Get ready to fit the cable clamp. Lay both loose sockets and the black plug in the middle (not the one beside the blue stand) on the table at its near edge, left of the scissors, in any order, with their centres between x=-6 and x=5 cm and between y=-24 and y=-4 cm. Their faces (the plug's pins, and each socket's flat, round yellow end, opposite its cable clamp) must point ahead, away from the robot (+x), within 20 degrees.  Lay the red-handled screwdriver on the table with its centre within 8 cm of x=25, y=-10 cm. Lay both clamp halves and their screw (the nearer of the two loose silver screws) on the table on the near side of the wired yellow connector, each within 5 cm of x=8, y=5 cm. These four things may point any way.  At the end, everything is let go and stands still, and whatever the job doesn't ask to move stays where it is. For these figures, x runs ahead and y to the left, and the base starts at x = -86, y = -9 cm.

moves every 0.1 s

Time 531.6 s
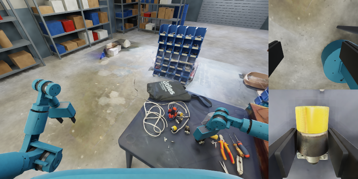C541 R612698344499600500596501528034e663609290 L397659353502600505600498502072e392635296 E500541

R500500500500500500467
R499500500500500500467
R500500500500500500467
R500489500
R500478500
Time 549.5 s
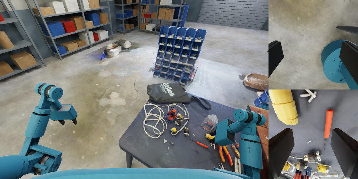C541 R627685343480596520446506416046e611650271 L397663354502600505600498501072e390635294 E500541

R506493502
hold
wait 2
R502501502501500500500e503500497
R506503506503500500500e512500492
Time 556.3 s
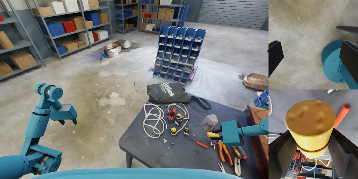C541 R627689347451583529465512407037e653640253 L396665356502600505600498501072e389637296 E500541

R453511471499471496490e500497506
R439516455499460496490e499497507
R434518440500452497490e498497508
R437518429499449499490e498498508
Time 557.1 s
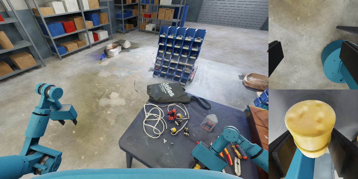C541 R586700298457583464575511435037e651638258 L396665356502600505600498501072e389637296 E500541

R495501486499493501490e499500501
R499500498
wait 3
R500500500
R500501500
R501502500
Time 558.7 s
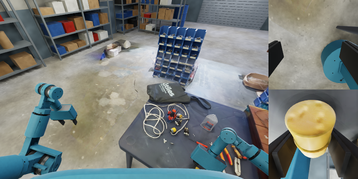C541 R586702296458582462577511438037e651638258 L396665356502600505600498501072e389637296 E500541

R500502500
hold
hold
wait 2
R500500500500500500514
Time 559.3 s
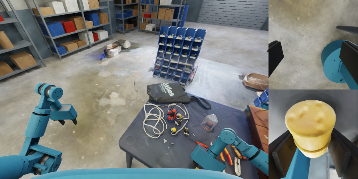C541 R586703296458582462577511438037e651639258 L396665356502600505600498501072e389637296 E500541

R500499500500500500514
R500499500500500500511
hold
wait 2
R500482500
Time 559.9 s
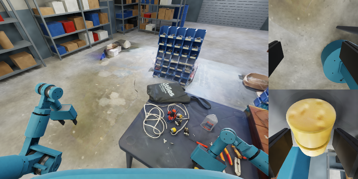C541 R585702296458582462577511438050e651638259 L396665356502600505600498501072e389637296 E500541

R500465500
R502462514507496496500
R505464527513493491500
R505463531515492490500
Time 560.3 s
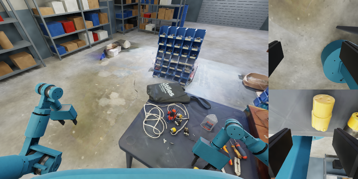C541 R587687303467589469582511444050e653635265 L396665356502600505600498501072e389637296 E500541

R504463531516492491500
R502479518509496495500
R500494506
hold
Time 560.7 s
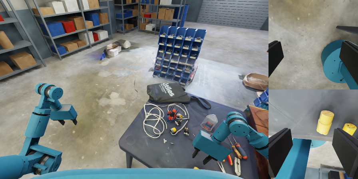C541 R588679309474594478586512450050e652632272 L396665356502600505600498501072e389637296 E500541

hold
hold
R499505510503499499500e499498505
R499518539509497495500e495493519
R504531572516494489500e490487534
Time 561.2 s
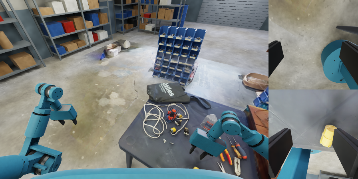C541 R588685321480597487588512454050e651630277 L396665356502600505600498501072e389637296 E500541

R512534595523490485500e487482542
R519527601525487482500e487479541
R522515589522487482500e488480536
R515504558514490488500e492486523
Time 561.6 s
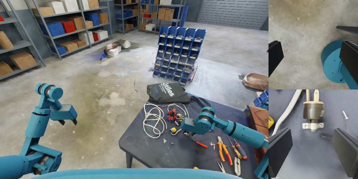C541 R594695359503598518596502473050e646623292 L396665356502600505600498501072e389637296 E500541

R507500522505496495500e497494509
R502500504
hold
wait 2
R501503501500501500500
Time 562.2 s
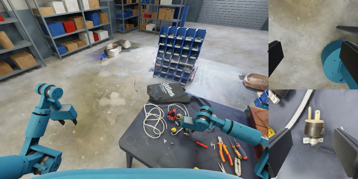C541 R596693361505598521597501475050e646620293 L397663354502600505600498501072e390635294 E500541

R502506502500502500500
R502506502
R501506501
R500506501
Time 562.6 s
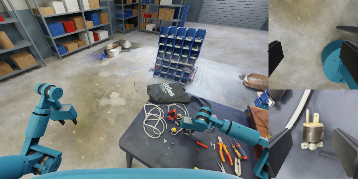C541 R597695362505598521596501473050e646620292 L397663354502600505600498501072e390635294 E500541

R500505501
R500504501
R500504501
R500504501
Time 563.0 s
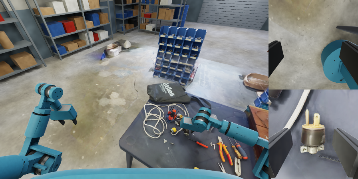C541 R597697362505598521596501473050e645621292 L397663354502600505600498501072e390635294 E500541

R500504500
R501503500
R500503500
R500503501
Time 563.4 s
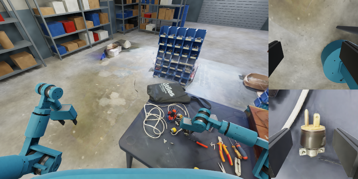C541 R597699362505598521596501473050e645621292 L397663354502600505600498501072e390635294 E500541

R500502501
R500502501
R500502500
R500502500
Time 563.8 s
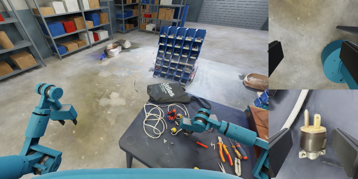C541 R597700363505598521596501473050e644622292 L397663354502600505600498501072e390635294 E500541

R500502500
R500502500
R500502501
R500502501
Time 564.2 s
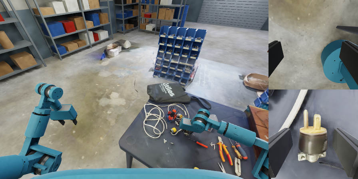C541 R597701363505598521596501473050e644622292 L397663354502600505600498501072e390635294 E500541

R500502500
R500502500
hold
hold
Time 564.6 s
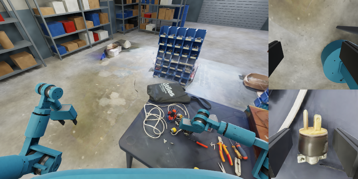C541 R597701363505598521596501473050e644622292 L397663354502600505600498501072e390635294 E500541

hold
hold
R500500500500501500460
R500500500500501500460
R500499500500500500462
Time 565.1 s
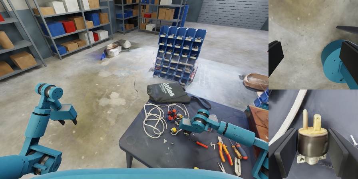C541 R597701363505598521596501473034e644622292 L397663354502600505600498501072e390635294 E500541

R500499500500500500467
R500500500500500500467
R500500500500500500467
R500489500
R500477500
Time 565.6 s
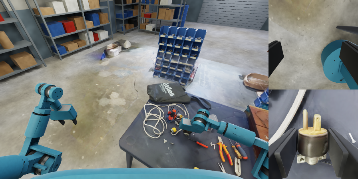C541 R597699362506598520596500473034e644622292 L397663354502600505600498501072e390635294 E500541

R495468490500508500490
R491465478500516500490
R487464474501510501490
R486463474
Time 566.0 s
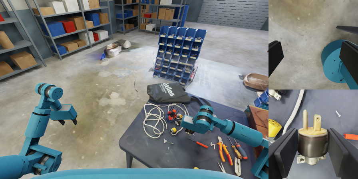C541 R593684353508598519591500459034e645621293 L397663354502600505600498501072e390635294 E500541

R492479485
R498494497
R501500500
R500500501
hold
R496506490499500499490e496506496
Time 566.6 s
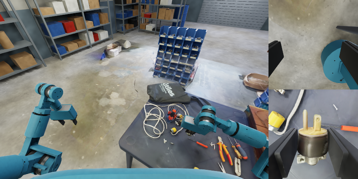C541 R592681351508598520591500459034e645622291 L397663354502600505600498501072e390635294 E500541

R486523466499501498490e488523482
R472538437499503498490e479541463
R462541416499505499490e472549448
R459533411499507501490e470547440
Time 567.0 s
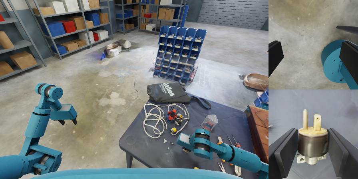C541 R582695324512597519588498452034e637636277 L397663354502600505600498501072e390635294 E500541

R464520422499507503490e473536443
R476509449500505503490e483521461
R490503479500502502490e494508483
R498501495
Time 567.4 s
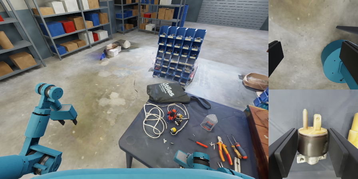C541 R573701308511598518584500446034e630647263 L396665356502600505600498501072e389637296 E500541

hold
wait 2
R500501500
R500502500
R500502500
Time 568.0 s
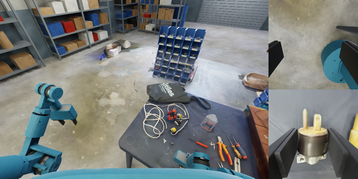C541 R573701308510598518584501446034e630648263 L396665356502600505600498501072e389637296 E500541

R500502500
R500502500e494504492
R500502500e493505490
R499503499
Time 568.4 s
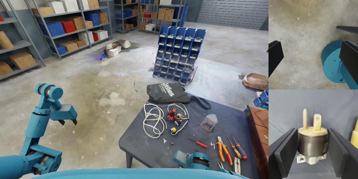C541 R573702308510598518585501447034e629649261 L396665356502600505600498501072e389637296 E500541

R500503500
R500503499
R500502499
R500502500
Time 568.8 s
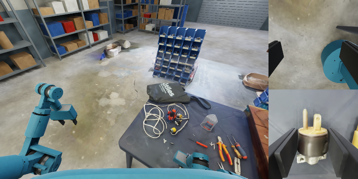C541 R573703308510598518584501446034e629649260 L396665356502600505600498501072e389637296 E500541

Re494504493
Re494504493
hold
hold
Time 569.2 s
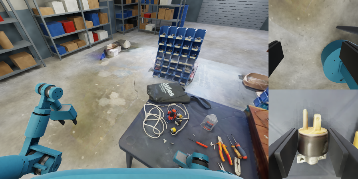C541 R573703308510598518585501447034e627650258 L396665356502600505600498501072e389637296 E500541

hold
R500500500500501500517
R500500500500500500517
R500500500500500500513
